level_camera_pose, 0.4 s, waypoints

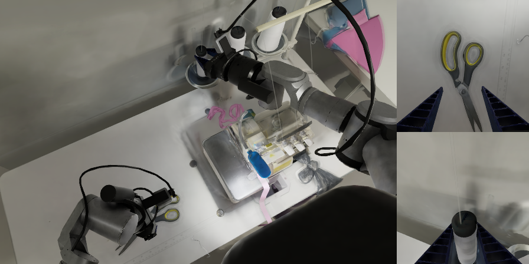R 7 705 580, -70 28 66, 68 0 73, 36. L -147 860 84, 22 97 13, 50 0 -87, 67. Camera 924, 0 92 39, 100 0 0
R502676395430528566568500573036 L463715271522597513550500413067

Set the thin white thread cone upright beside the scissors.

R501657395430527565568500573000 L463715271522597513550500413068
